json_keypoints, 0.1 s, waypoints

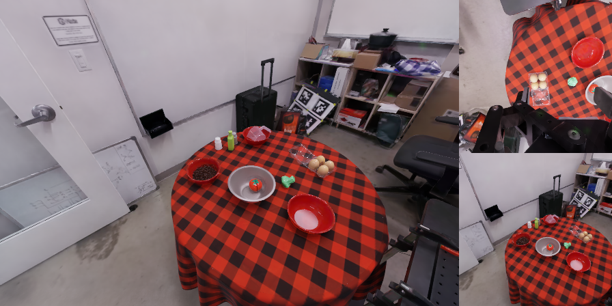R 316 -205 506, 13 -4 -99, 30 95 0, 83. Camera 359 437 644, 59 -51 -63, -68 -73 -5
{"arm": {"points": [301.0, -200.4, 624.5, 300.4, -254.0, 505.4, 331.7, -155.8, 505.7]}}

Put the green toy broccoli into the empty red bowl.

{"arm": {"points": [382.0, -177.2, 525.0, 366.1, -225.1, 404.6, 420.2, -137.5, 406.6]}}
